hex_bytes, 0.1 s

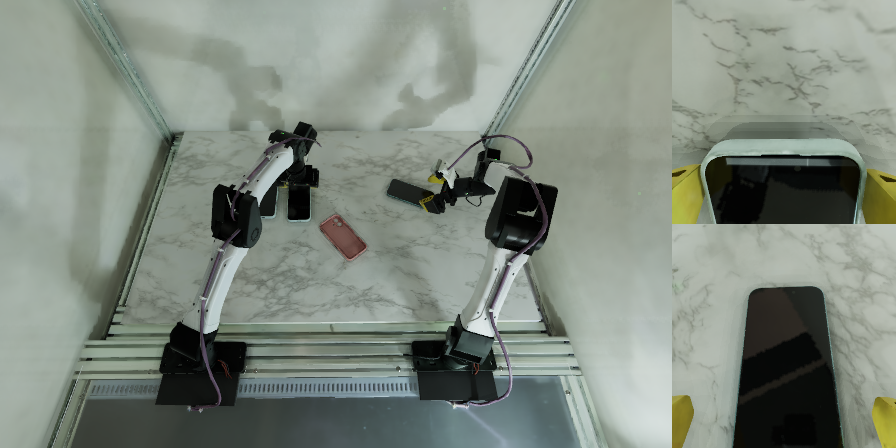R 293 801 586, -74 59 32, 40 2 91, 92. L -112 829 626, -1 98 21, 100 1 -1, 75. Camera 851, 1 87 50, 100 -1 0

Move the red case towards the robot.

7EF7FC8148008008000087F88018207FC8088024E2
